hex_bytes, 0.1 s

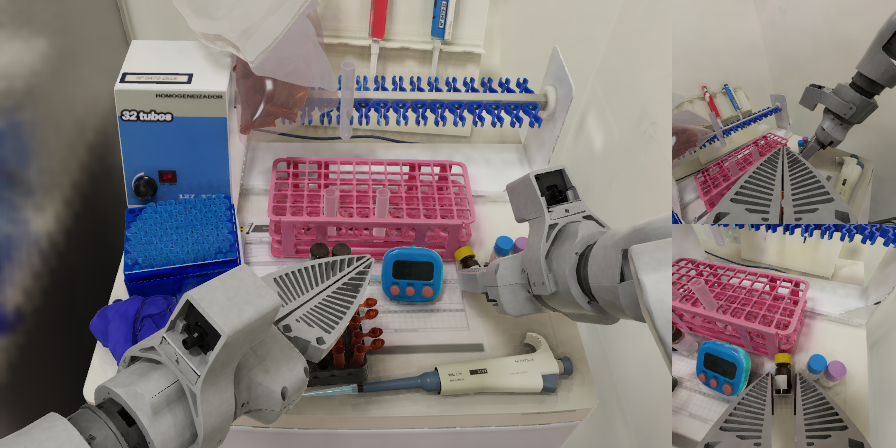R 180 592 447, -20 79 58, 95 1 31, 29. L 28 438 333, 64 24 73, 71 18 -68, 0. Camera 612, 1 75 66, 100 -2 0

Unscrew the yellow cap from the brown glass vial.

802803803800800800CDA800800800800800800FFF
